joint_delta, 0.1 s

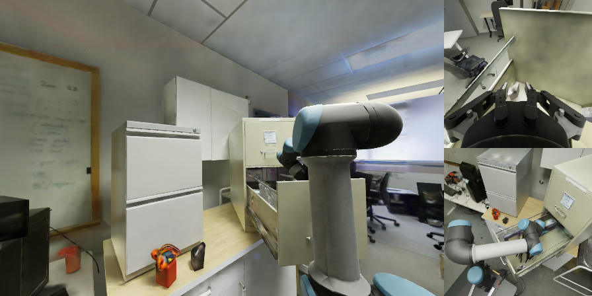R joints -228 -85 92 -58 -121 151, 253 -268 321, -74 6 -67, 12 99 -5, 40. Camera -33 511 543, 81 -59 3, -59 -81 -2

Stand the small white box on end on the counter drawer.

R491508561448479514501
